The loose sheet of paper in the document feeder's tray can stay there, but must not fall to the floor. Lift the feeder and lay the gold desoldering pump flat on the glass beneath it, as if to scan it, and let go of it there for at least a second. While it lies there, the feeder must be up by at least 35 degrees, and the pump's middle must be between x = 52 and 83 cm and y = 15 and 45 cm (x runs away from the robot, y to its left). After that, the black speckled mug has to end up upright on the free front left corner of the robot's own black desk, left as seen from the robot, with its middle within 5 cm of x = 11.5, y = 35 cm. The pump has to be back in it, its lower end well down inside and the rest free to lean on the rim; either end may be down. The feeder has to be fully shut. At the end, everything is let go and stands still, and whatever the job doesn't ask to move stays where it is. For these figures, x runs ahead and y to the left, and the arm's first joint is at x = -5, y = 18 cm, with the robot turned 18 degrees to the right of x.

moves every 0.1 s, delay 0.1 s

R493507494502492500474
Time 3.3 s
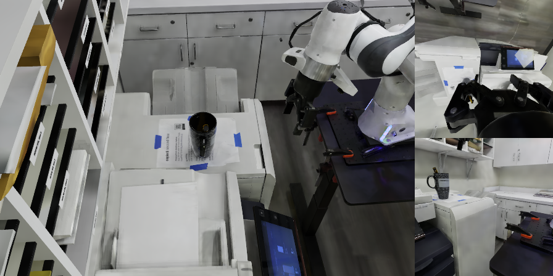C551 R557708426480596481514484402088e674615486

R486514489504485500474
R479520483505478500477
R472523479506475501487
R468524477506473501500
R467525476507473501500
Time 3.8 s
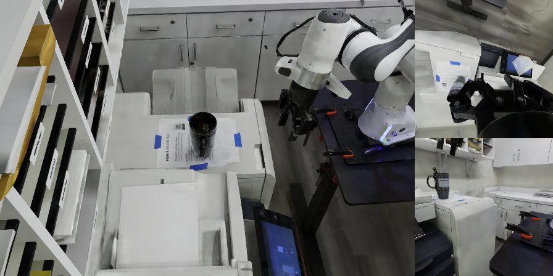C551 R553715422484597483536490407062e665614484

R466524476507472501500
R466523476506472501500
R466523476506472501500
R466523477506473502500
R466523477506473502500
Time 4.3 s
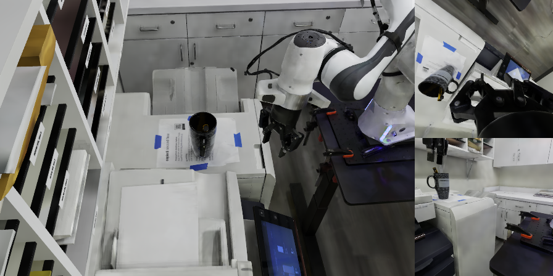C551 R544724415489598486565496424062e647616478

R466523477506473502500
R466523477507472501500
R466523477507472501500
R467523477507472501500
R469523477507473500500
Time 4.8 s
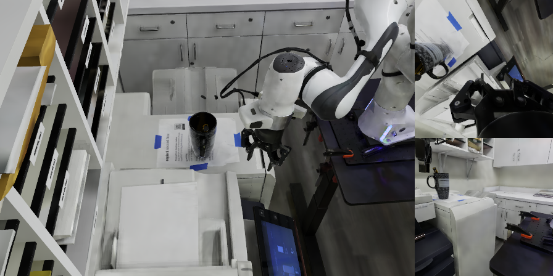C551 R533734407491599491588503453062e631621472

R470523477507473500500
R470522477508473500500
R471522478508472500500
R472522479508472500500
R474524480507475500500
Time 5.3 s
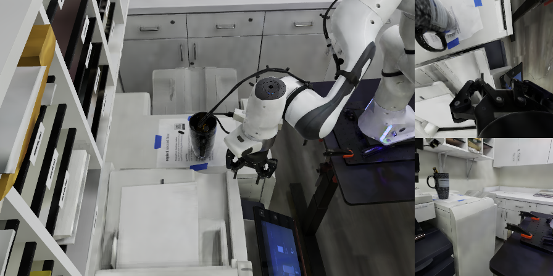C551 R525743400492600496599507485062e618629467

R475526482507477500500
R481527487505484499500
R486526491503491499500
R490523494502495499500
R492518496502497500500
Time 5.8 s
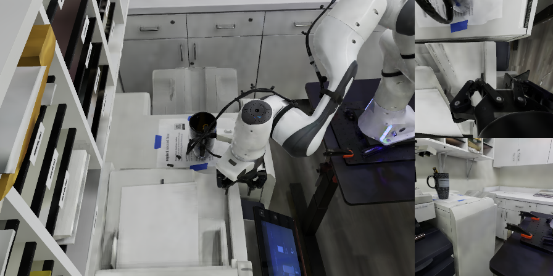C551 R521753397494600499600506500062e610635463

R492513496501498501500
R493507496
R493506496501498502500
R493506496501498503500
R493507496500498503500
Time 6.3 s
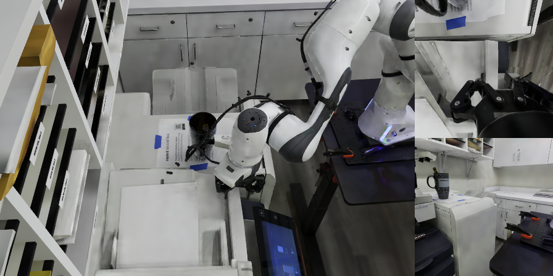C551 R521757397495600500600505501062e608638462

R493509496
R493509497
R493507498
R493504499
R493501499
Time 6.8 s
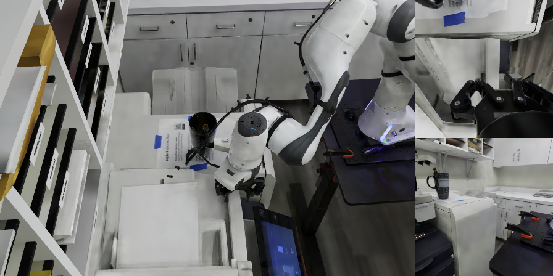C551 R520760396495600499600505502062e607639462

R493499499
R493499499
R494499499
R496500499
R498500499
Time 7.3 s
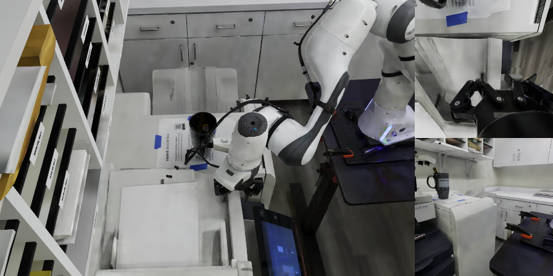C551 R519760396493600499600507502062e607639462

hold
hold
R500501500500501500460
R500500501500501500460
R500500501500501500460
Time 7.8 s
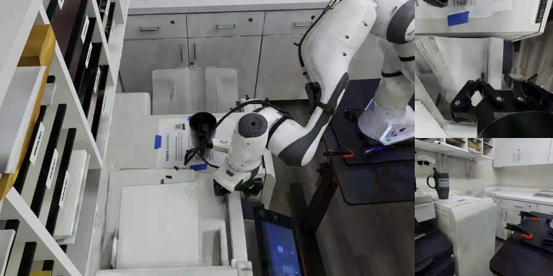C551 R519760396493600500600507503045e607639461

R500500501500501500460
R500500501500501500460
R500500501500501500461
R498484500500501500461
R496468500500501500461
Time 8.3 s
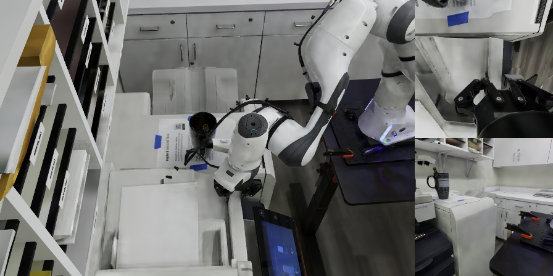C551 R519760396493600500600507503039e607639461

R494452500500501498490
R491437500500501497490
R488424500500501495490
R488431500499500496490
R486427500498500496490
R485430500497500497490
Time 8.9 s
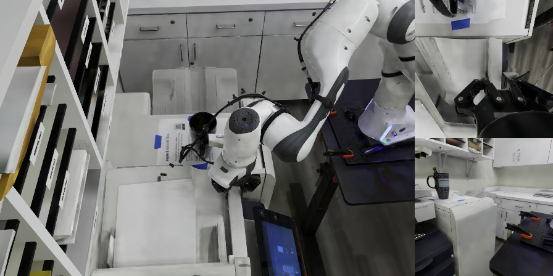C551 R518751396500600503600500502039e606639461

R483430500497500496490
R485439499497500497490
R486448499497500498490
R491470500496499499490
R495485500496499501490
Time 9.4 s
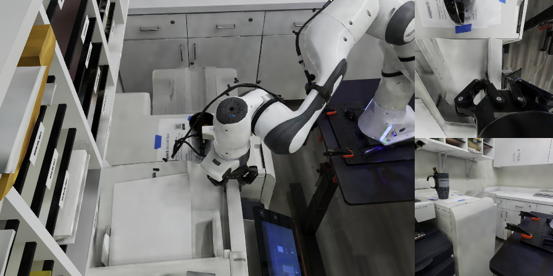C551 R517743396506600504600494501039e606640461

R497495500496499501490
R498496500496499501490
R498496500496499501514
R498496500496499501513
R498496500496499501513
